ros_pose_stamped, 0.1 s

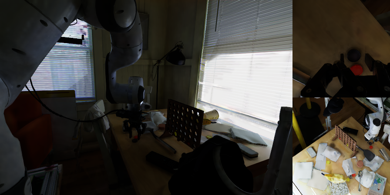R 457 335 28, -1 -1 -100, -65 76 0, 50. Camera 182 -374 431, 43 88 -22, 90 -43 2
pose: {position: {x: 0.4566, y: 0.3352, z: 0.0277}, orientation: {x: 0.346, y: -0.938, z: 0.002, w: 0.006}}
gripper: {position: 0.0503}

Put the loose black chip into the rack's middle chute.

pose: {position: {x: 0.4600, y: 0.3412, z: 0.0147}, orientation: {x: 0.350, y: -0.937, z: -0.001, w: -0.001}}
gripper: {position: 0.0506}
